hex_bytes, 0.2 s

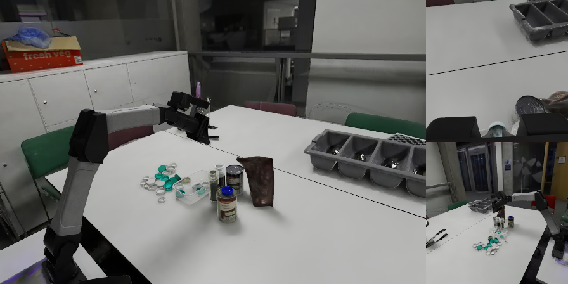R -52 414 915, 66 54 52, 62 1 -79, 13. Camera 640, -2 41 91, 100 6 0

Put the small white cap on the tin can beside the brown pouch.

86B8CF8B276C822852B3E
